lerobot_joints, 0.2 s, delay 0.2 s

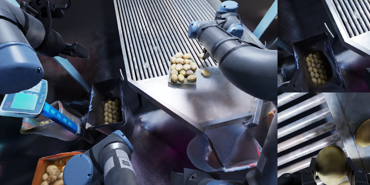R joints -83 -132 -68 -70 90 99, 763 -285 91, 0 0 -100, -100 5 0, 45. L joints -45 -53 -111 -85 70 41, 370 306 418, 46 -2 -89, -1 -100 2, 87. Camera 67 -1 755, 47 14 -87, 16 -98 -7
{"right_j1.pos": -82.5, "right_j2.pos": -131.9, "right_j3.pos": -68.5, "right_j4.pos": -69.6, "right_j5.pos": 89.7, "right_j6.pos": 99.3, "right_grip.pos": 51, "left_j1.pos": -45.0, "left_j2.pos": -53.5, "left_j3.pos": -111.5, "left_j4.pos": -85.4, "left_j5.pos": 70.3, "left_j6.pos": 40.6, "left_grip.pos": 100}

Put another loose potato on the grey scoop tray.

{"right_j1.pos": -72.5, "right_j2.pos": -129.1, "right_j3.pos": -66.2, "right_j4.pos": -74.4, "right_j5.pos": 89.7, "right_j6.pos": 84.2, "right_grip.pos": 5, "left_j1.pos": -45.0, "left_j2.pos": -53.5, "left_j3.pos": -111.5, "left_j4.pos": -85.4, "left_j5.pos": 70.3, "left_j6.pos": 40.6, "left_grip.pos": 100}
